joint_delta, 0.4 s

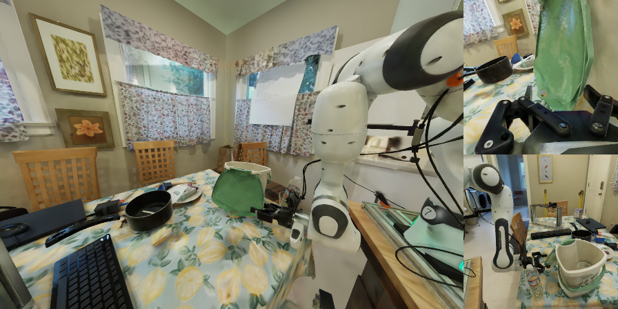R joints 21 51 -6 -140 -151 89 25, 550 -1 91, 97 -21 -11, -23 -94 -25, 86. Camera 449 524 477, 39 -88 -26, -91 -41 4

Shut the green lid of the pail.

R544502483490476466598500
